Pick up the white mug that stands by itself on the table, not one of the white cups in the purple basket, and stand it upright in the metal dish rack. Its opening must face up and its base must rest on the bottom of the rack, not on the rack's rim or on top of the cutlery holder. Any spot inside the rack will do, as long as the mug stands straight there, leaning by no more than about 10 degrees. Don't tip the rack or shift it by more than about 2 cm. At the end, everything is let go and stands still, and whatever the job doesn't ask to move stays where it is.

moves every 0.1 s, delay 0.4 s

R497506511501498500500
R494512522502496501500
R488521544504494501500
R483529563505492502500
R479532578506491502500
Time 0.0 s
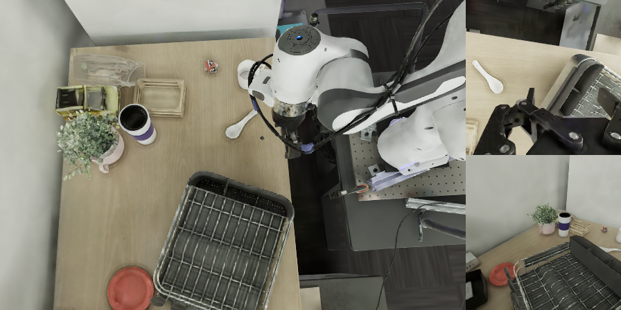C574 R532728327503598479522479405089e646632348

R476533584506489502500
R474531587507488502500
R471528588508488502500
R470528588508487502500
R469528588508487502500
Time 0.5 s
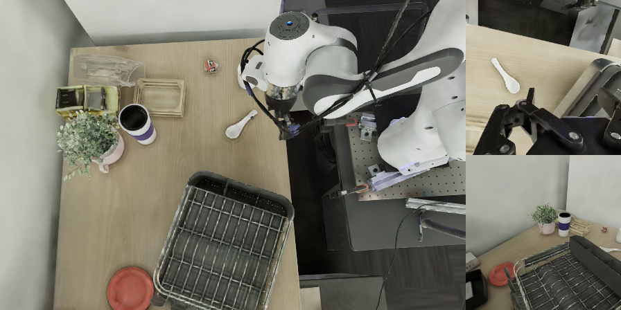C574 R528736344503598483529483406089e639631349

R470532587508487501500
R470535587509488501500
R472541579508489501500
R473546571507489501500
R477549554505491501500
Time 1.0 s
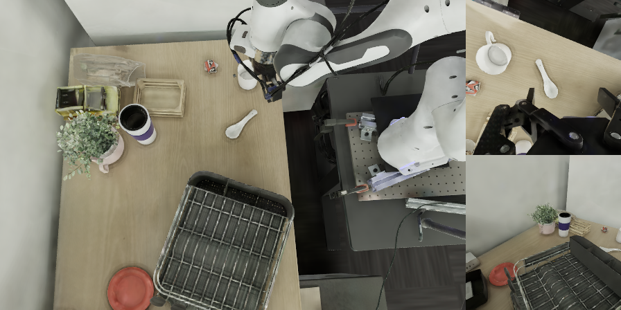C574 R521748375501599490542491410089e624632350

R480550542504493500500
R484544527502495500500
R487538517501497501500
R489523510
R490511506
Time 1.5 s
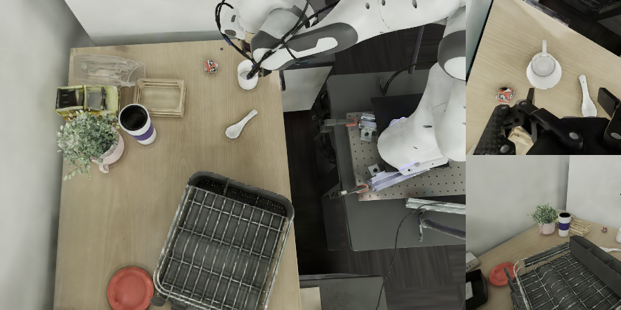C574 R514763401500600499552499415089e605637352

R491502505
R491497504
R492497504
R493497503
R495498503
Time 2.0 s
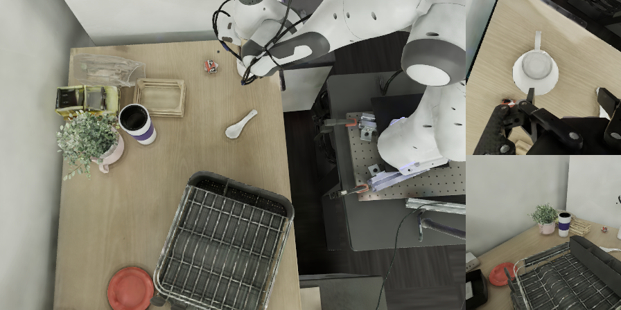C574 R513775405502600501554500416089e594642353

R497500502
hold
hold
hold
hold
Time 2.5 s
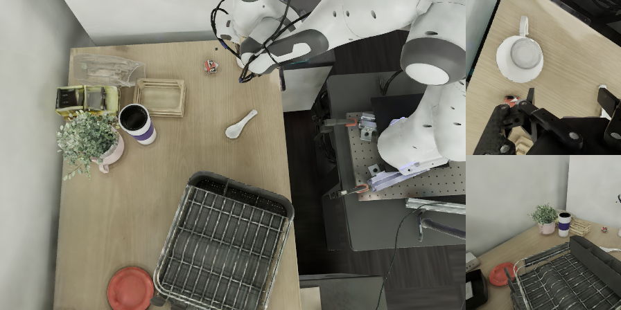C574 R511774406500600500555500416089e594642354

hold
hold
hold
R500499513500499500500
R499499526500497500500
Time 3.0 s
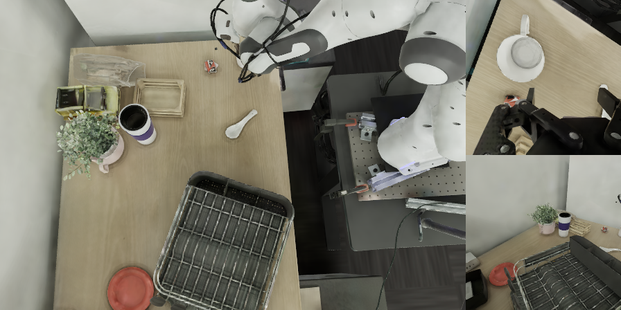C574 R511775406500600500555500416089e593642354

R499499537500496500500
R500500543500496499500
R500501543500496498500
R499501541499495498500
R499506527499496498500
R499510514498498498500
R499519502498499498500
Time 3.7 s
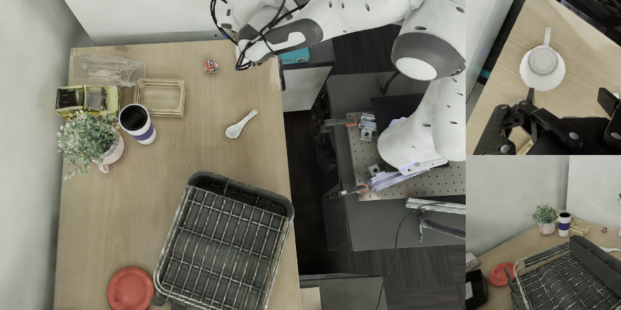C574 R510774417498600501558502418089e591644357

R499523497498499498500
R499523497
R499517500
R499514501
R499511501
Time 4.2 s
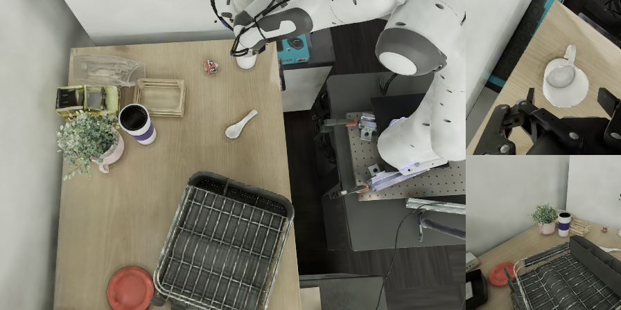C574 R510778426499600501560502420089e587648361

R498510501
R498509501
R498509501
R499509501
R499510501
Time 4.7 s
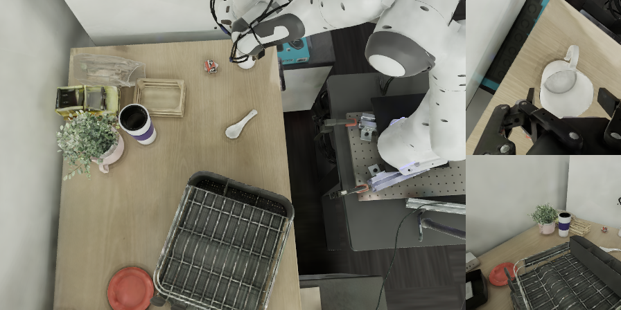C574 R510784426500600500561500420089e584651362

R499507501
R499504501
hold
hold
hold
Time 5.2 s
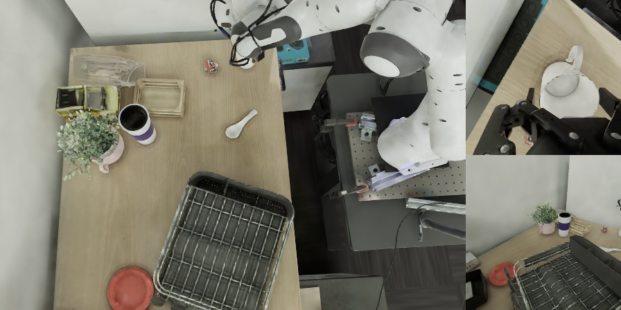C574 R510788426500600500561500420089e582652363

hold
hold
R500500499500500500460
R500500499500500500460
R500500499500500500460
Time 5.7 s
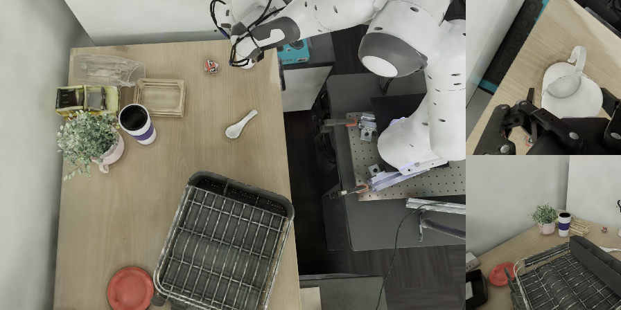C574 R510789426500600500561500421089e581653363

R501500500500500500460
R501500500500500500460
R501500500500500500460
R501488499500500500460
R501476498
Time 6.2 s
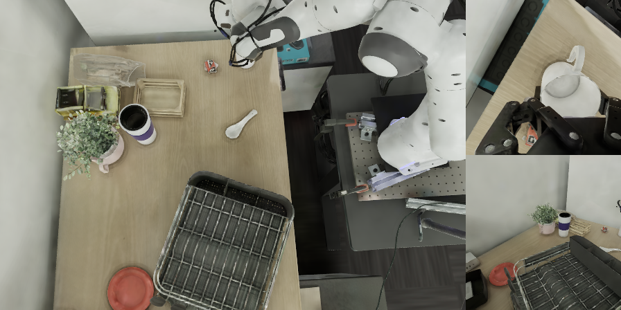C574 R510789426500600500561500421072e581653363

R500454492
R502434486
R504420474
R505413463
R507418449500501497490
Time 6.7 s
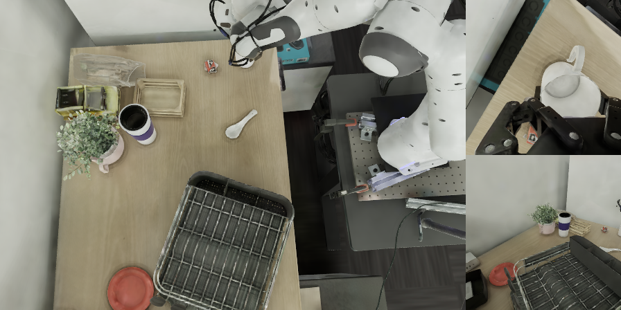C574 R509787426499600500561501421072e583652362

R509425439500501497490
R511438430500501497490
R513447425500501497490
R513458421500501497490
R512464418500501497490
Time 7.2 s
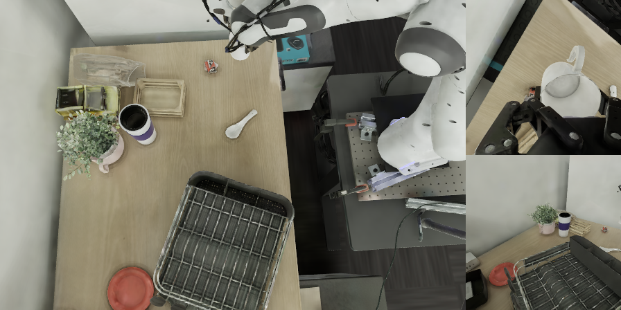C574 R505760417497600500562502422072e595642357

R512472416501501497490
R511477416501500497490
R511484417502500497490
R510488418502500497490
R510493419502500497490
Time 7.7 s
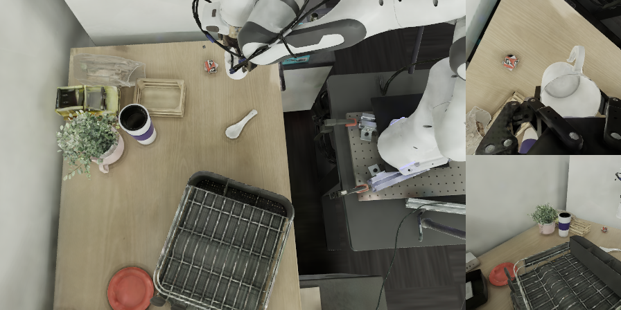C574 R502742389498600499563501422072e609635350

R509496420502500497490
R508498421503500498490
R507499422503501498490
R506499422503501498490
R503499423503501498490
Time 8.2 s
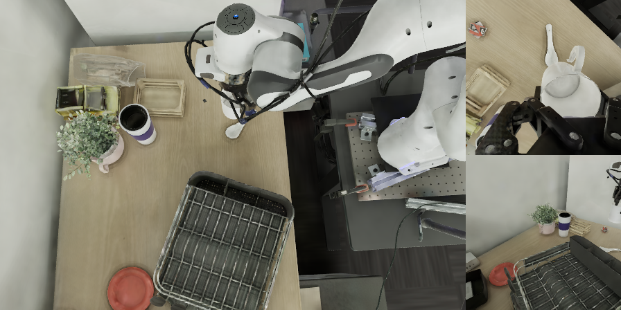C574 R501736356498600498565500424072e615633346

R499500423503501498490
R495502423503501498490
R493509423503501498490
R492514423503501498490
R491525426503501498490
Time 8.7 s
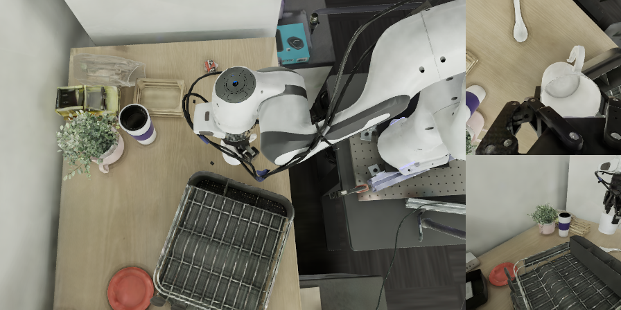C574 R501736323498600498567499426072e615633341

R489534429503501498490
R489547444503502499490
R489556457503502500490
R490558477503502500490
R492556491504502500490
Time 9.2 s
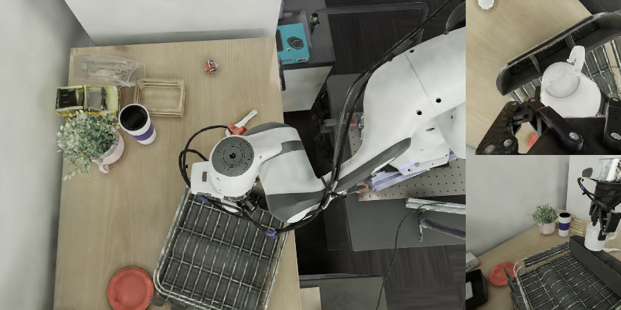C574 R501740292499600498569499427072e608636334

R493545499504502500490
R495537502504502501490
R497522502503502501490
R498510502503502501490
R499503503503502501490
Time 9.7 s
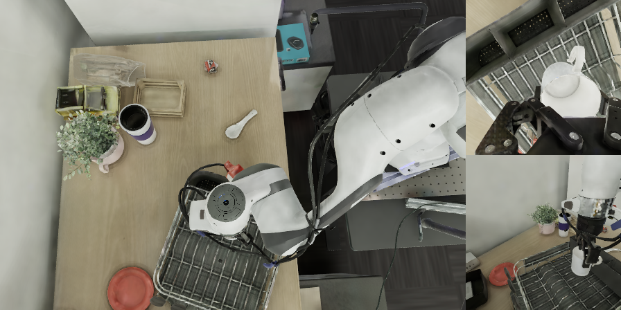C574 R499760278501600497569497427072e596642326

R499499503503502501490
R500499503503501501490
R500499503503501501490
R500499503503501501490
hold
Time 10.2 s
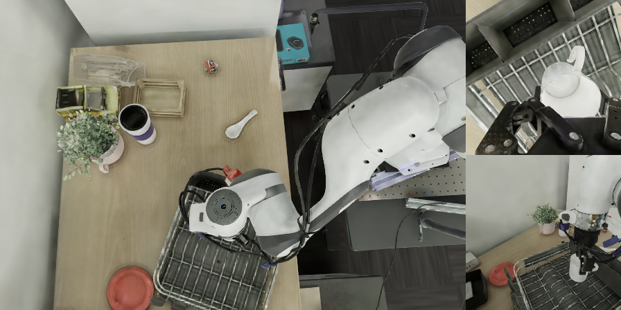C574 R498767278501600497568497427072e592645325

hold
hold
R501506501
R501511501
R501516501
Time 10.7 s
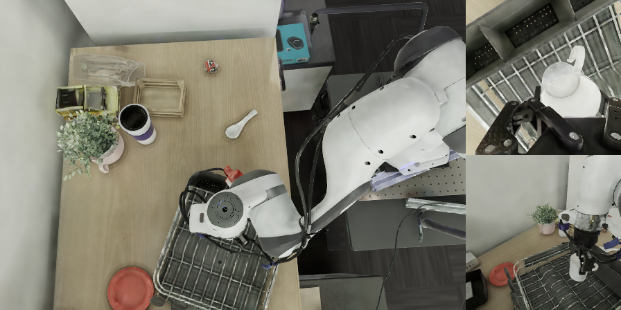C574 R498767278500600500567500426072e592645324

R501518501
R501516501
R501515501
R501514500
R501514500
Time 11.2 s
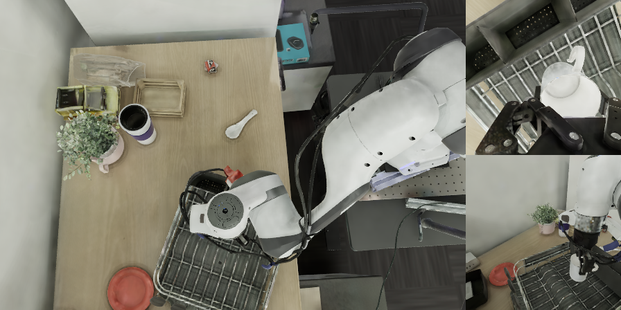C574 R498768278500600500567500426072e592645324

R501515500
R501514501
R502511501
R502508501
R502506501
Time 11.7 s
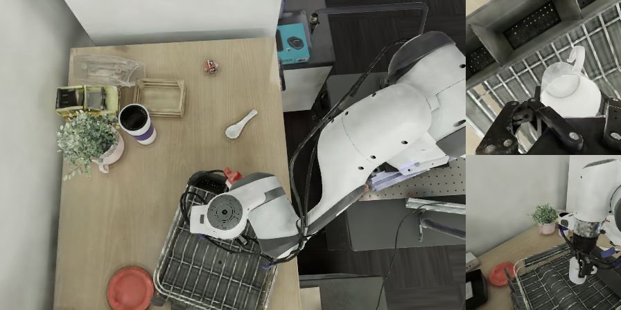C574 R497772278500600501567500426072e590647323

R502505501
R502505501
R502505501
R502503500
R501502500
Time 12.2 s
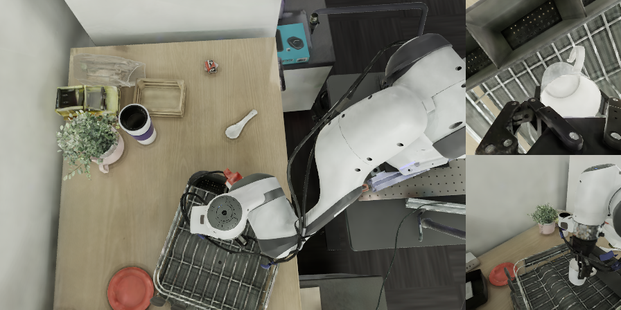C574 R497774278500600501567500426072e589648323

hold
hold
R500500500500500500517
R500500500500500500517
R500499500500500500517
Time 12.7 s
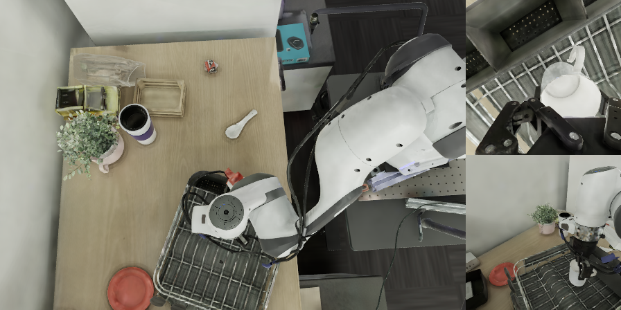C574 R498775279500600500567500426072e589648323

R500498500500500500510
R500484500
R500470500
R500449500
R502433501
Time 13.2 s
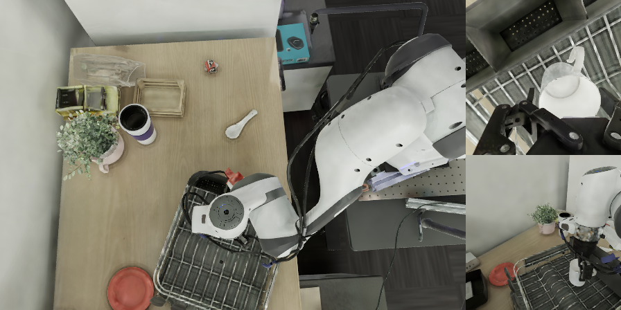C574 R498775279500600500567500426088e589647323

R503427501
R504428502
R505450502
R505471502
R504488501
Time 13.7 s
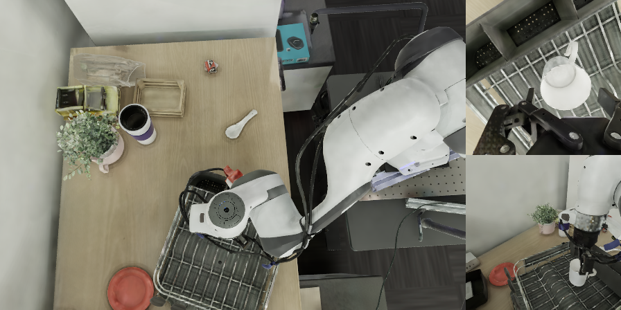C574 R497764278498600500567501426089e593644324

R503496501501500497500
R503497501501500497500
R501496500
R499496499
R498498499
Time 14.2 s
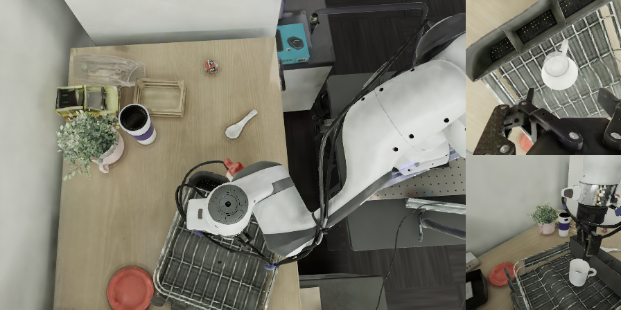C574 R497750278498600500567501426089e599640327

R498499499
R499501499
R499502499
hold
hold
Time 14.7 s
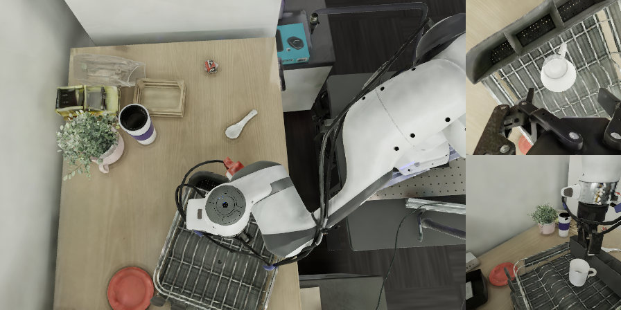C574 R498749279500600501567501426089e599640327

hold
hold
hold
hold
hold
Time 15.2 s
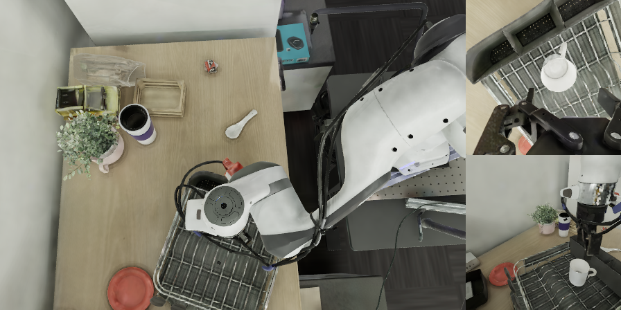C574 R498749279500600501567501426089e599641327

hold
hold
hold
hold
hold
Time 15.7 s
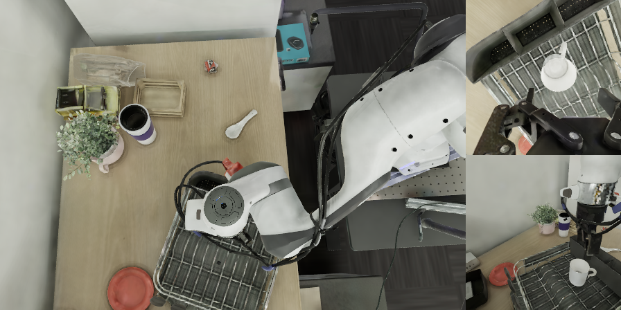C574 R498749279500600501567501426089e599641327

hold
hold
hold
hold
hold
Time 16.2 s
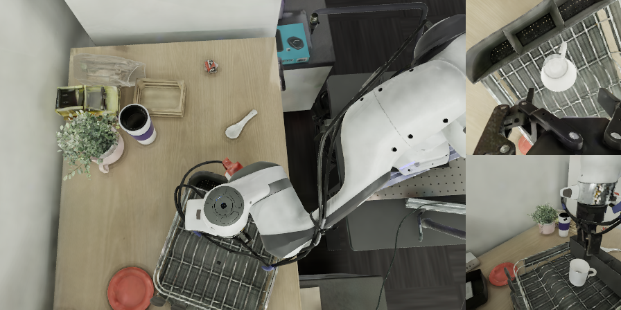C574 R498749279500600501567501426089e599641327

done
